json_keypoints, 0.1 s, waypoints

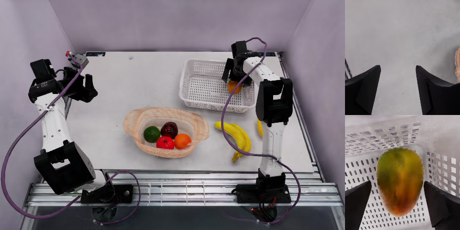R 522 -262 57, 46 -17 -87, -33 -94 0, 82. L 340 369 240, 74 -34 -59, -41 -91 0, 59. Camera -204 30 933, 52 2 -85, 0 -100 -2
{"right": {"points": [466.5, -241.6, 161.8, 538.9, -213.2, 57.0, 505.2, -309.9, 57.5]}, "left": {"points": [252.1, 409.5, 310.5, 324.1, 333.2, 240.0, 356.7, 404.9, 239.7]}}

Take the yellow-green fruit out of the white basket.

{"right": {"points": [466.9, -242.5, 156.0, 537.8, -213.9, 50.0, 503.3, -311.6, 51.2]}, "left": {"points": [253.2, 410.1, 311.8, 324.7, 333.4, 241.3, 357.4, 405.2, 240.6]}}
